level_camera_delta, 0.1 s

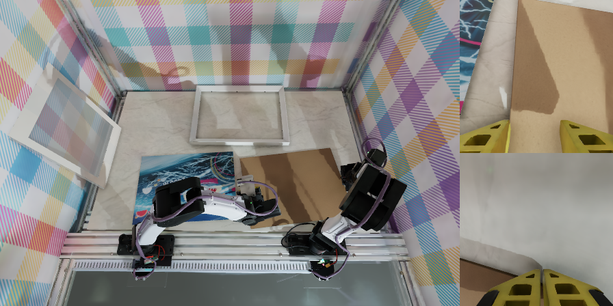R 440 947 429, 5 91 41, 9 40 -91, 0. L 52 944 374, 3 63 77, 98 -18 11, 37. Camera 960, -2 86 50, 100 3 0

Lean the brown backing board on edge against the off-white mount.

R480511480491498508500 L521455498500501482499
